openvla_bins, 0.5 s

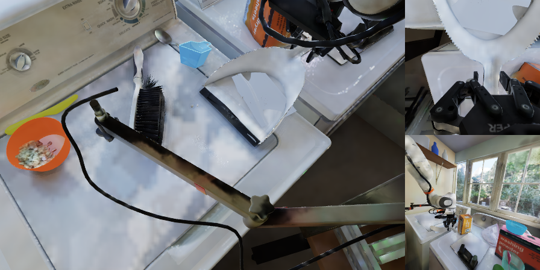R 243 -203 631, 5 42 91, -64 -69 35, 44. Camera 533, 0 -46 -89

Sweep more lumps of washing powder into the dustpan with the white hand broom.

128 127 126 128 128 128 134
